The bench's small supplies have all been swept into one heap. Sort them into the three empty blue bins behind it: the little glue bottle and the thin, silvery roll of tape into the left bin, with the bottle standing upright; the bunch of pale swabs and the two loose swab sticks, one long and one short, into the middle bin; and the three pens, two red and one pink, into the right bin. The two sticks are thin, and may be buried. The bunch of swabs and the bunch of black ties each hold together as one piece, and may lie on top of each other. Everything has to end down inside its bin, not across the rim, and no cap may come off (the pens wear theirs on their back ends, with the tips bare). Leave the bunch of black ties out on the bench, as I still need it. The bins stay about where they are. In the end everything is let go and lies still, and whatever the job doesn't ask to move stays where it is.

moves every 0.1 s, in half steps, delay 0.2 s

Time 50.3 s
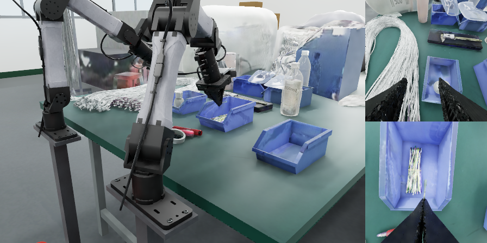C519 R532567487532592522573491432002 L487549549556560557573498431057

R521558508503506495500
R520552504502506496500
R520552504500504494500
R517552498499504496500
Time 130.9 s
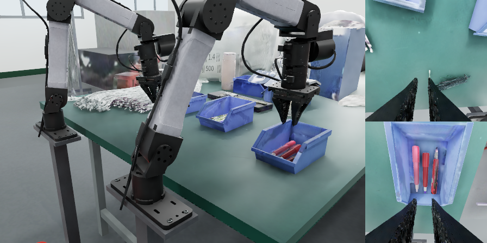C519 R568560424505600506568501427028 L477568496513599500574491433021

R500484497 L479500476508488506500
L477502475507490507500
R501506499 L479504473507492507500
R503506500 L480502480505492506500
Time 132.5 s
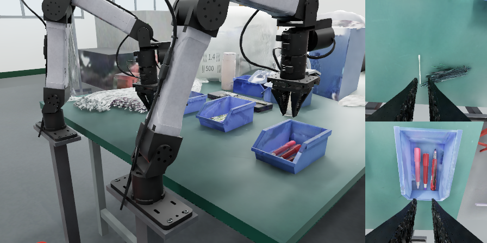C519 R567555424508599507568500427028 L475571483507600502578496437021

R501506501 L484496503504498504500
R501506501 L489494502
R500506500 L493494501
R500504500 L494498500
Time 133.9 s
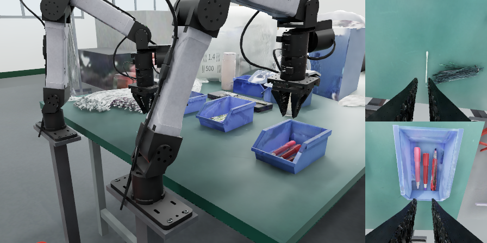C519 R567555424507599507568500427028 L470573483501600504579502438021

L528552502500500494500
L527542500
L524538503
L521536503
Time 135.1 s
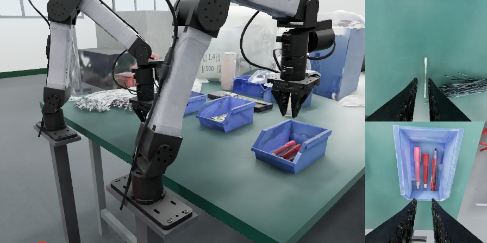C519 R567555424507599507568500427028 L471584482503600504578500438021

L513520502
L513520502
L510518502
L508510503
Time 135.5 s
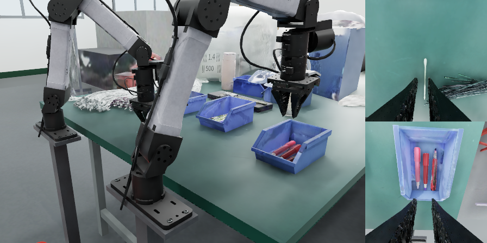C519 R567555424507599507568500427028 L471585482503600504578501438021

L505506503
L507506502
L506506500
L506506500
L505506503
L505506503
L507506502
L506506500
L506506500
L505506503
L505506503500500497495
L507506502500500497495
L504506502500500497492
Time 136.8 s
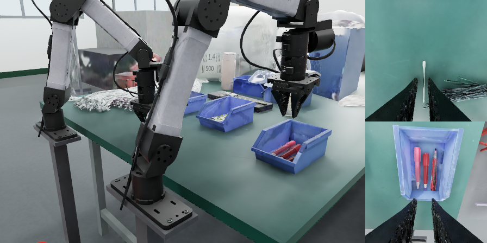C519 R567555424507599507568500427028 L472586482503600504578500438020

L504506502500500497492
L504506502499500499494
L504506499499500499495
L503506497499500499495
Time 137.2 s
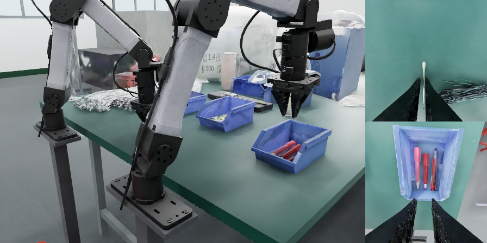C519 R567555424507599507568500427028 L472586483503600505578501438009

L503502497499502499495
L504502496
L503502497
L503502497
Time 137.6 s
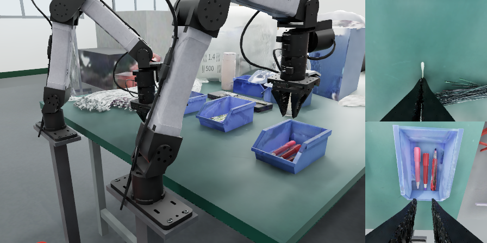C519 R567555424507599507568500427028 L472586483503600506578501438003

L503490497497500500506
L503478497
L503454497
L506430498
L506408498
L502394496
L493412495
L488436495
L482460495
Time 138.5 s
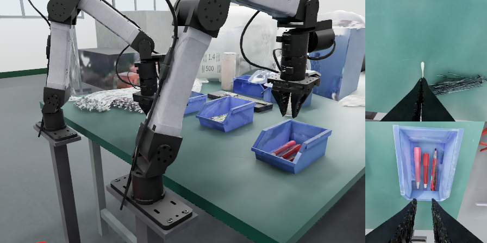C519 R567555424507599507568500427028 L474578483505600506578500438003

L488466495
L493466495
L496466496
L498468494
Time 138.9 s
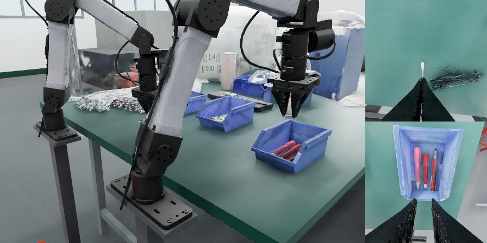C519 R567555424507599507568500427028 L473576483503600506578502438003

L499476496
L497488497
L497498497
hold
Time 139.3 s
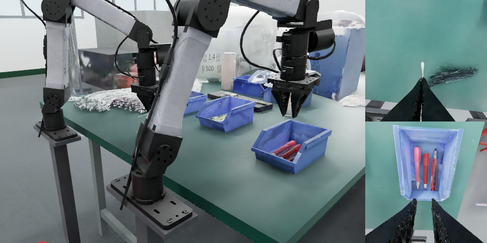C519 R567555424507599507568500427028 L473572483504600506578500438003

hold
hold
hold
hold
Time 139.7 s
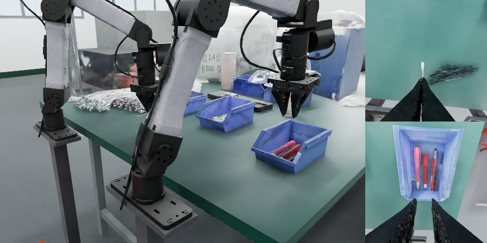C519 R567555424507599507568500427028 L472571483504600505578500438003

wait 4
L524492506500500494500
L545480508501502489500
L567470513501502486500
L576472513501504486500
L576478516501504489500
L550492514499504496500
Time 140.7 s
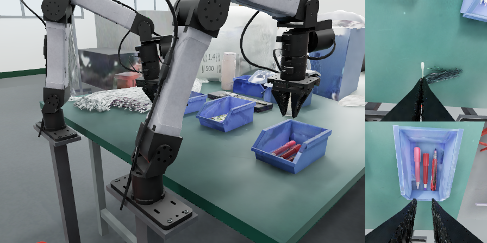C519 R567555424507599507568500427028 L483565484514599506578493438003

L551492516500504494500
L557492516500506494500
L573488519501506492500
L557494516500506494500
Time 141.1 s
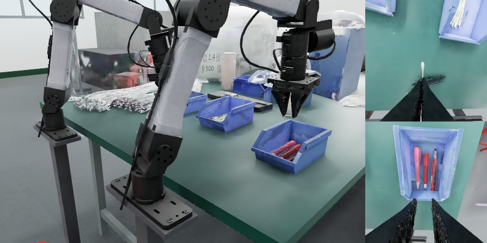C519 R567555424507599507568500427028 L493560486521598506577487437003

L557498516500506494500
L561500518502506493500
L578498519502506490500
L561504518502506493500
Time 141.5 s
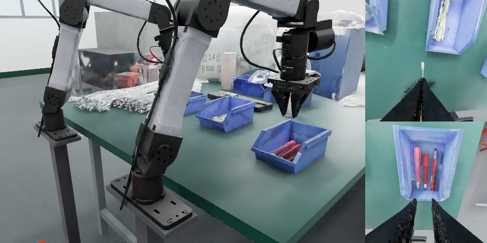C519 R567555424507599507568500427028 L502556487527596506575482437003

L565508520502506490500
L571510520502506490500
L589508523502506485500
L575510519502506487500
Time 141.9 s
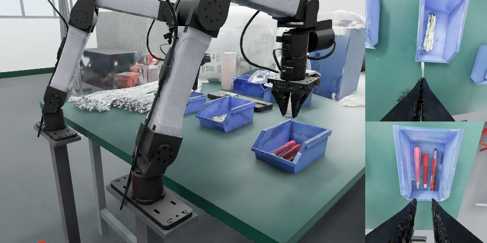C519 R567555424507599507568500427028 L513553489533594506573478436003

L577516520502506487500
L589514523504506483500
L605516525504506480500
L582520521502506485500
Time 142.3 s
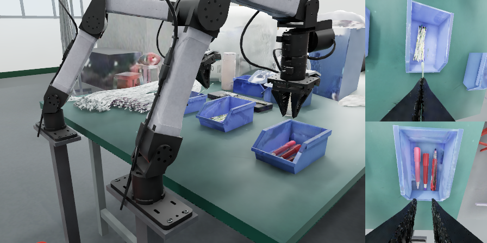C519 R567555424507599507568500427028 L523552491539592506571474435003

L582532521502506485500
L586538522502506485500
L599542525504506480500
L581570522502504487500
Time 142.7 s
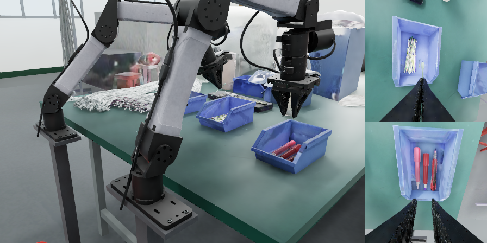C519 R567555424507599507568500427028 L536553493545589506568470434003

L557588516503504495500
L542590514
L536582514502504496500
L529576512
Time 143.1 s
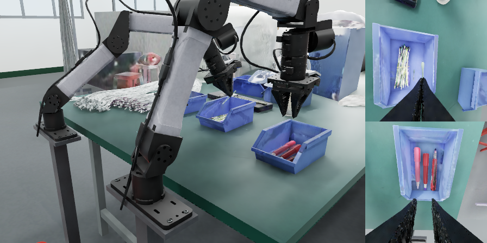C519 R567555424507599507568500427028 L543563494547588506568469433003

L523578511
L518580511501504501500
L518568511
L515564511
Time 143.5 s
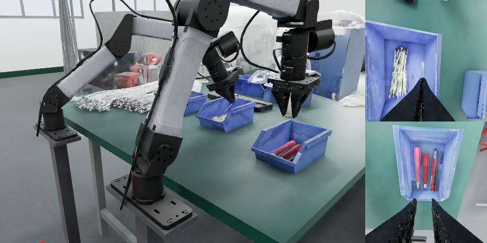C519 R567555424507599507568500427028 L545567495548588506567468433003

L516554512
L516552512
L513558512
L511564509
